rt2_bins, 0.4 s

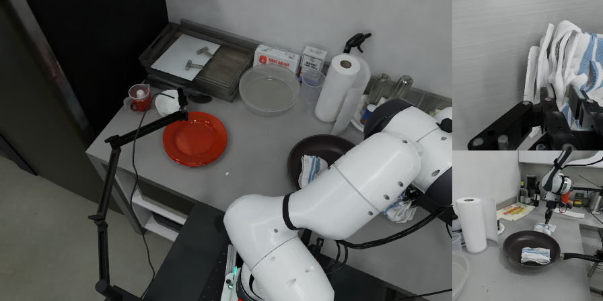R 497 -369 75, 4 24 -97, 15 96 25, 21. Camera -210 11 1162, 50 21 -84, 40 -92 0

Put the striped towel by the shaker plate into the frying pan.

0 131 144 157 128 128 128 255
